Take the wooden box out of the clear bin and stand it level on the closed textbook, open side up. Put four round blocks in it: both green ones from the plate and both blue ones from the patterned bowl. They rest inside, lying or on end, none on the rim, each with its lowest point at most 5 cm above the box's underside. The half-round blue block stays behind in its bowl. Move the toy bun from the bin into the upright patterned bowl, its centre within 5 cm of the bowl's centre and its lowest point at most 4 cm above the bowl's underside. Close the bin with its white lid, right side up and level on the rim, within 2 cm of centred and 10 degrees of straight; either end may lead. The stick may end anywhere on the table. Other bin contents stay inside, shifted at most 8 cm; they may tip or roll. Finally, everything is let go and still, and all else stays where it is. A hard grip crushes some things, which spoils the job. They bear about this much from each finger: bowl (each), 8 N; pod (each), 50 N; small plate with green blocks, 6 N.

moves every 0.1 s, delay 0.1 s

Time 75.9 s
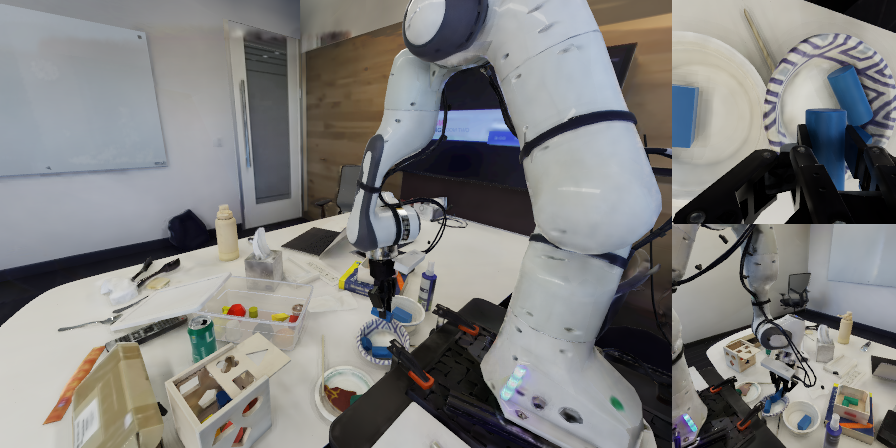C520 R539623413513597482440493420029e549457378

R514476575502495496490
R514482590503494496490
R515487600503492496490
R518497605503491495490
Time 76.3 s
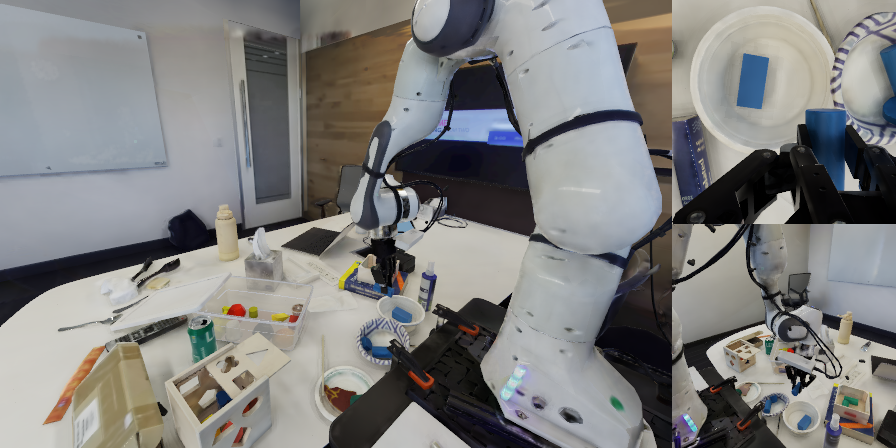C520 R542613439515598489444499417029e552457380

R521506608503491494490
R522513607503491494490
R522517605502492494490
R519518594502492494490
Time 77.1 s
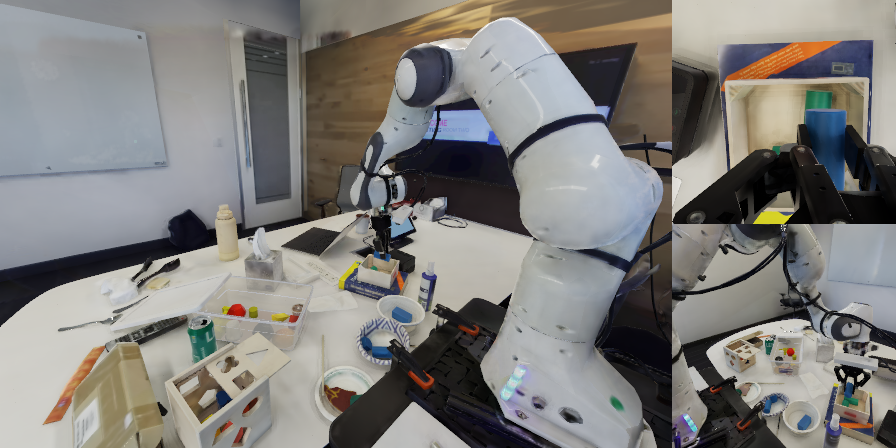C520 R549613484520598499452509413029e551472395

R509512523498496496490
R508511513498497497490
R508510509498498497490
R509509507498498497490
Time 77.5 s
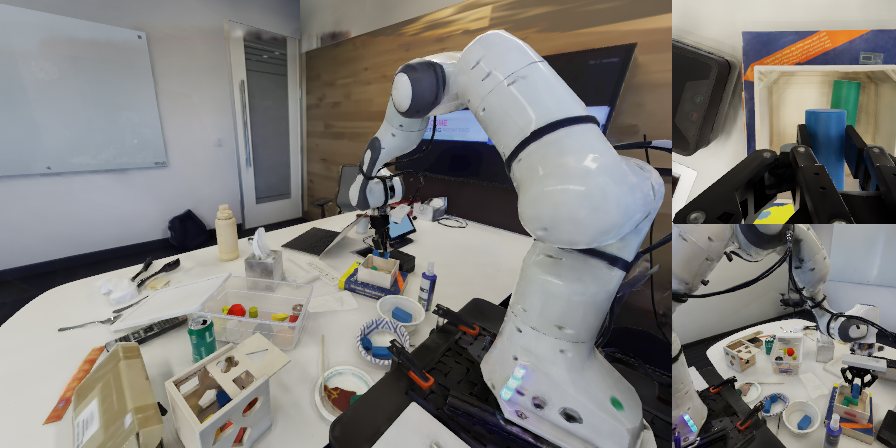C520 R549614488520598500453509412029e551476398

R509508507498498497490
R508508507498498498490
R505506505
R502504503
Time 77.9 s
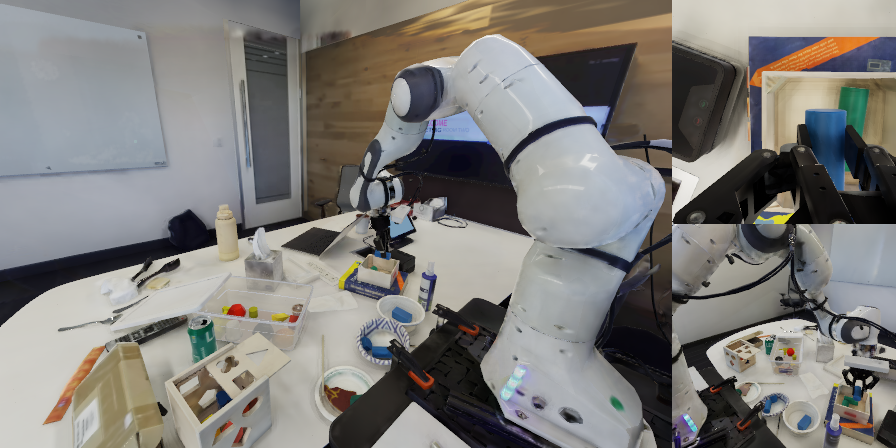C520 R552616490523597498455509411029e551478399

hold
R497499499
R497498498
R499498498
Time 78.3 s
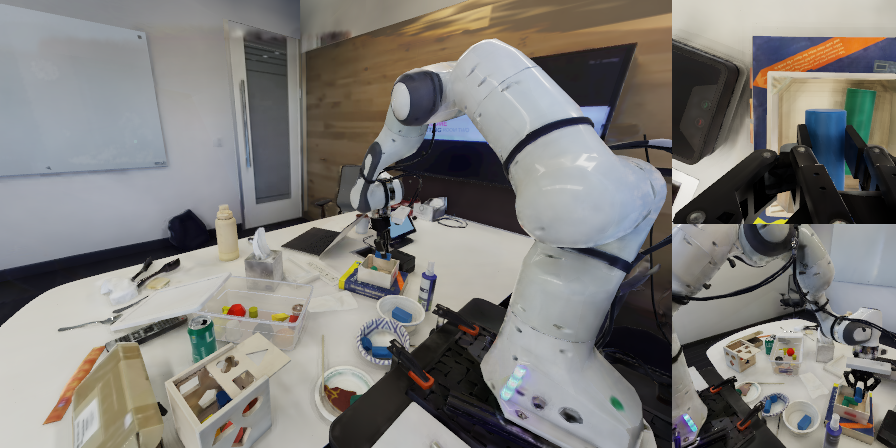C520 R551617490523597498455509411029e552479400

R500498498
R501498498
R501498498
R501498498
R501498498
R501498498
R501498498
R501498498
R501498498
R501499498
R501499498
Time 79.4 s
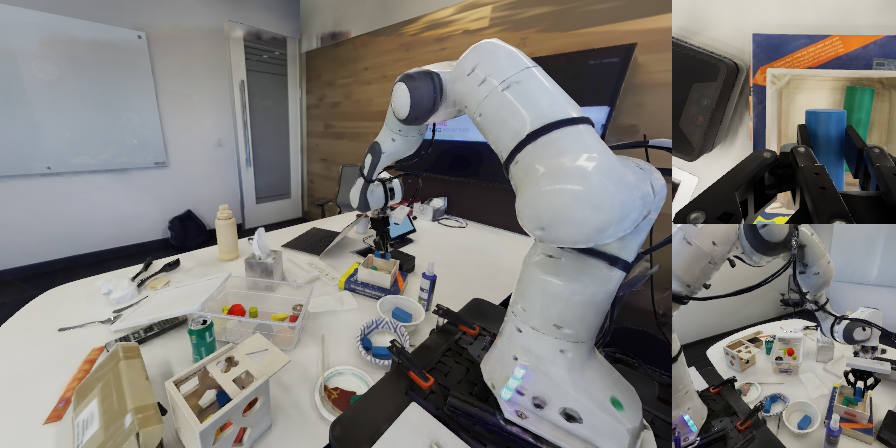C520 R551616490523597498455509411029e552479400

R501500498
hold
hold
hold
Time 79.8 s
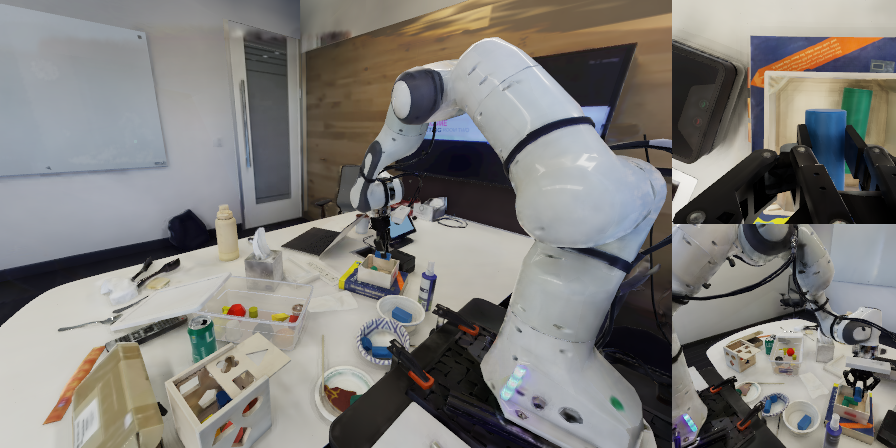C520 R552616490523597498455508411029e552479400

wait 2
R504511501
R509522502
R511533503
R511542505
R508543506
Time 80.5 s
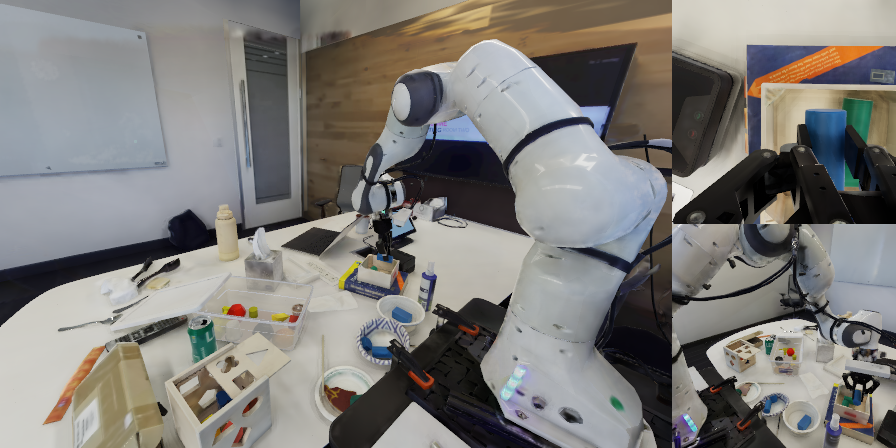C520 R555621488524597496455508411029e552481401

R504540506
R501534507
R499528508
R497521510
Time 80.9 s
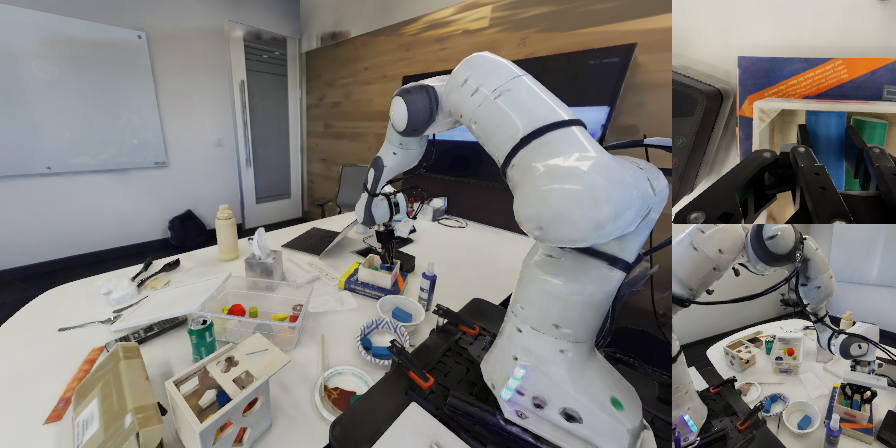C520 R558630486524597497455508411029e552485403

R496515511
R496512511502501502514
R496510511502501502507
R495510511502501502507
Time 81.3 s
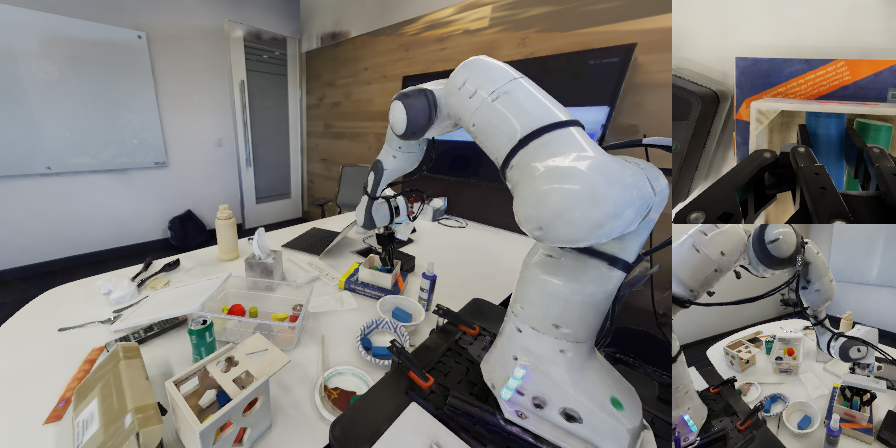C520 R558631487524597497455508411035e552487404

R495510510
R495510508
R497509506
R498505503
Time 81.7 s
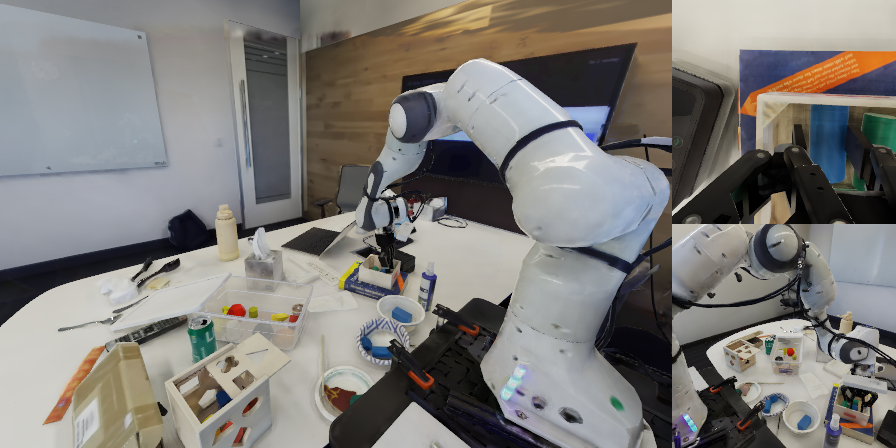C520 R557633489523597498455509411035e552489405

R499502502
hold
R499498500
R500498499
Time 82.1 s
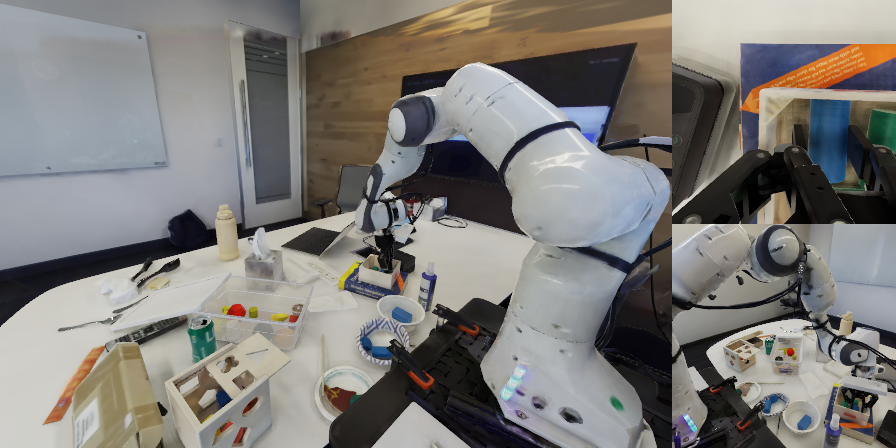C520 R557634490523597498454509411035e552490405

R500498498
R500498498
R500498498
R500498498
R500498498
R500498498
R500498498
R500498498
R500498498
R500498498
R501498498
R501499497
R501499497
R501499497
R501499497
R500500498
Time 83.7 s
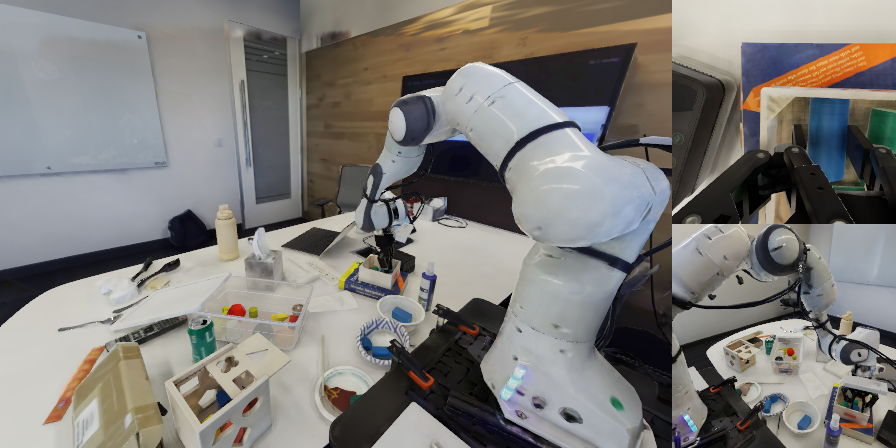C520 R557634489522597498454509411035e552489405

hold
hold
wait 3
R497487500
R495475500
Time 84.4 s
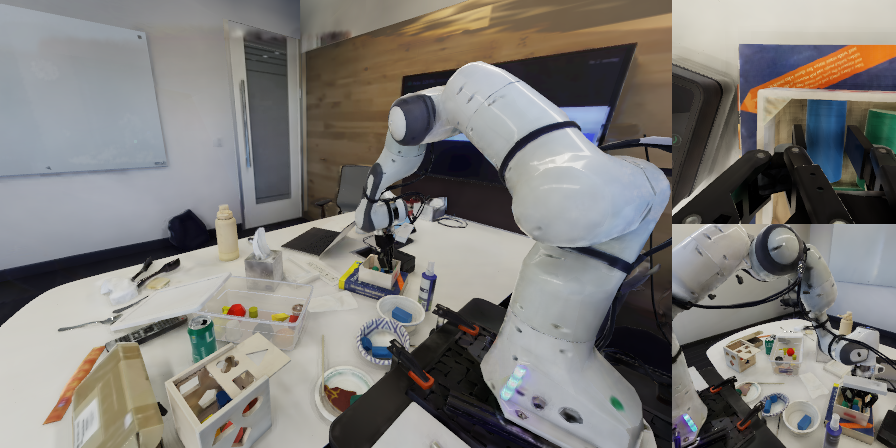C520 R557633489522597498454509411035e552488405

R492462499
R490454498
R491458491499499499506
R493465485498498499506
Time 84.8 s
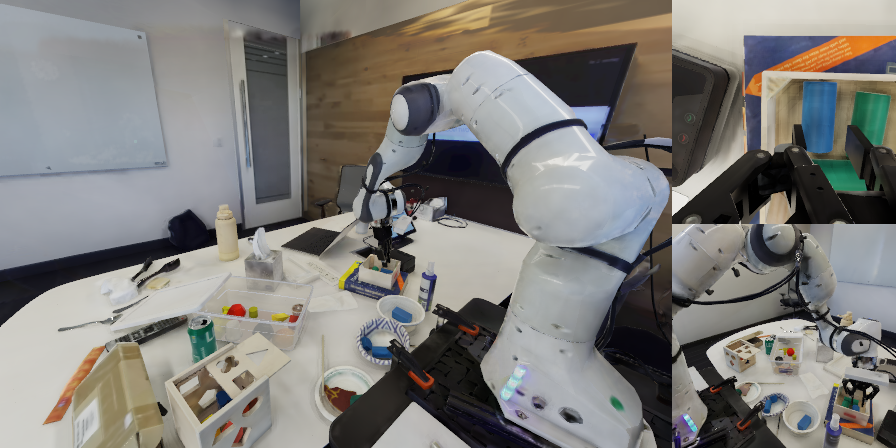C520 R552622490521598498454508411037e552482402

R494478473497496498500
R495488464496495498500
R492496450495494499500
R489500440494493499500
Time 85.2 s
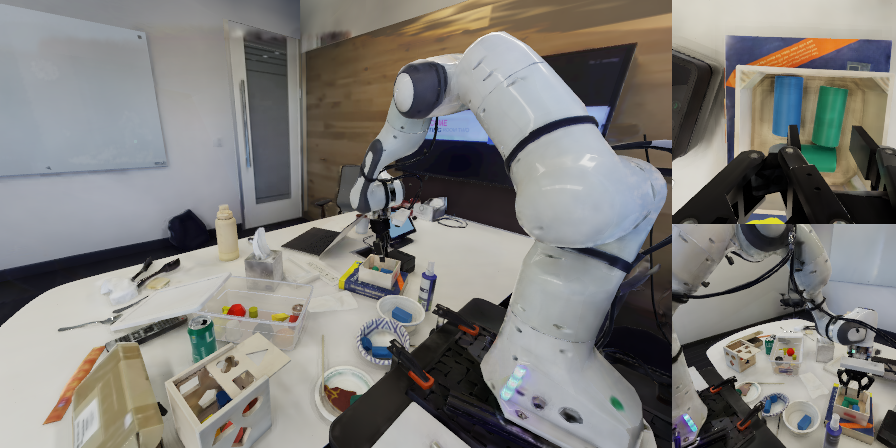C520 R549617480520598494457503410042e552475397

R484501428493491500500
R481500421493490501500
R479500416493489502500
R478499414493489503500
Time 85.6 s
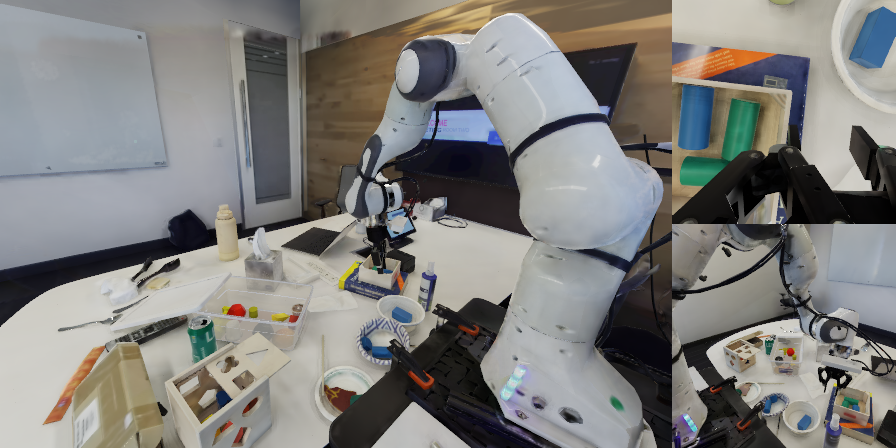C520 R542619457520597485465493407042e551468391

R479499414494488503500
R479499415494489503500
R480499420494489503500
R480499424494490503500
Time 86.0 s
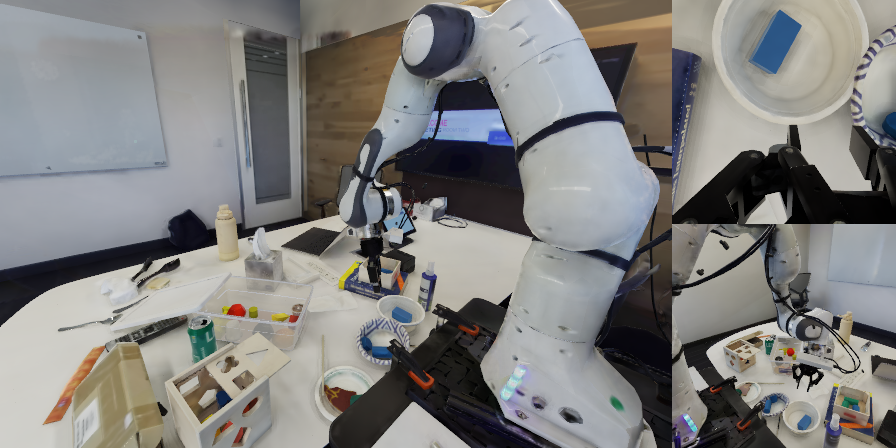C520 R535620428520595477476482405042e550461384

R482499437496492503500
R484499447497494504500
R487500462498495503500
R489500472499496503500
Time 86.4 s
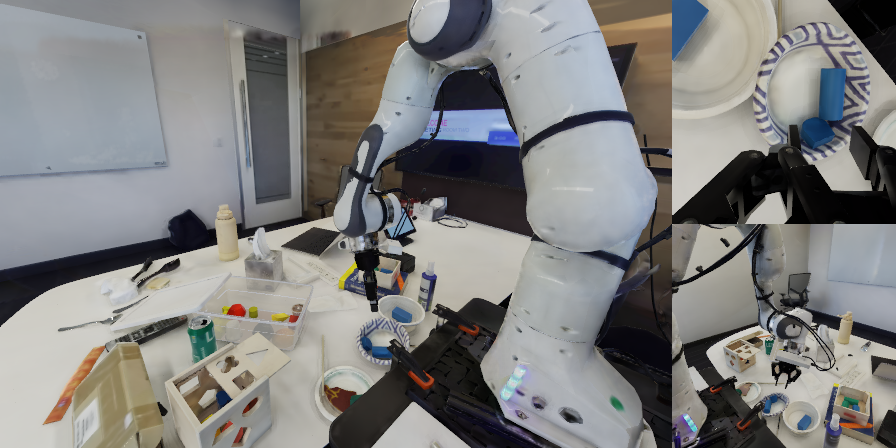C520 R530621408521593471485474405042e550458379

R492500487500498503500
R494500498502500503500
R496500505503501502500
R496500508503501502500
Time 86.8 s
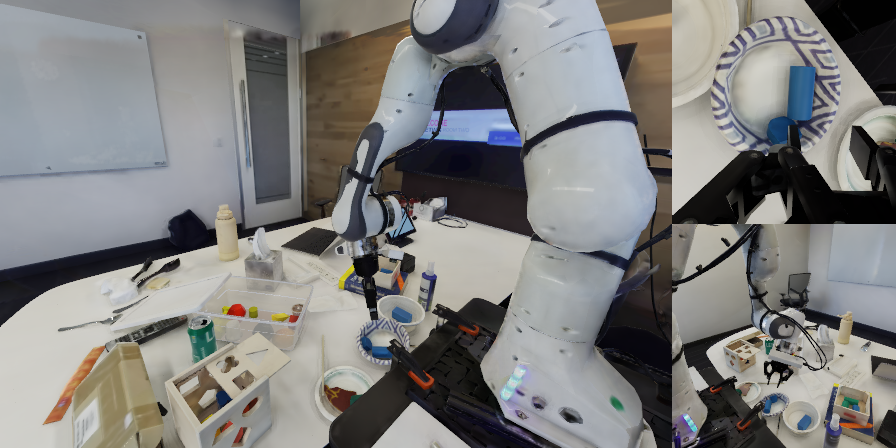C520 R529620402521593470487472405042e550457377

R496500508503501502500
R495500508503501502500
R497500507
R498500505
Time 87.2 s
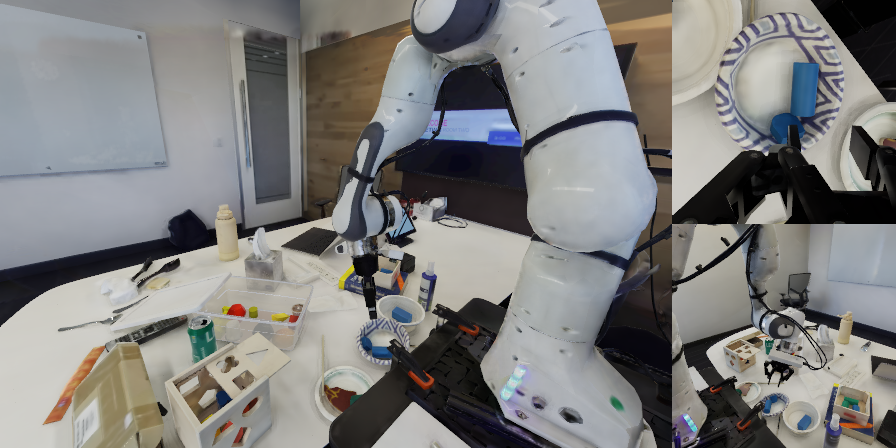C520 R528620404519594471487474404042e550456377

R500500503
hold
hold
hold
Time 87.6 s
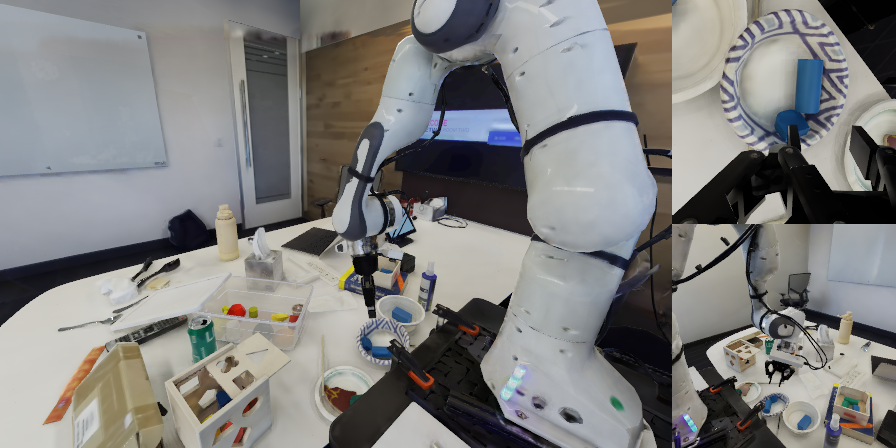C520 R528620404519594472487474404042e550456377

hold
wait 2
R504512496500501501500
R508523493500502503500
R513537489500504505500
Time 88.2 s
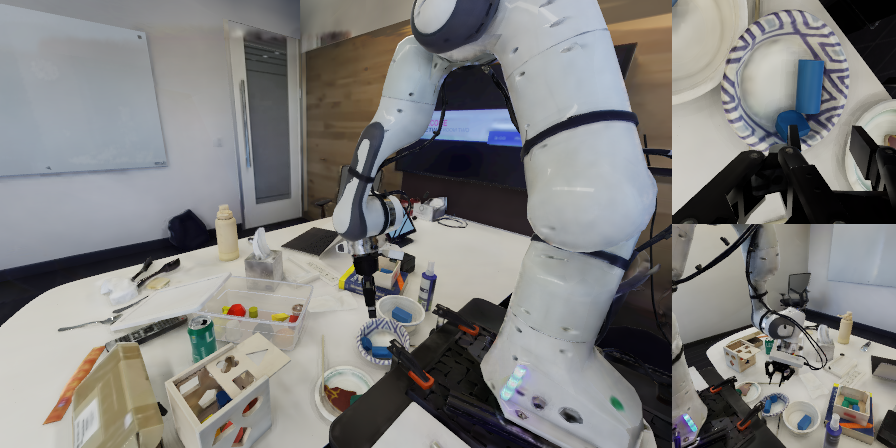C520 R529622404517595473486475404042e550458379

R517548486500505507500
R517551486500505507500
R516551486499505507500
R509542488499504505500
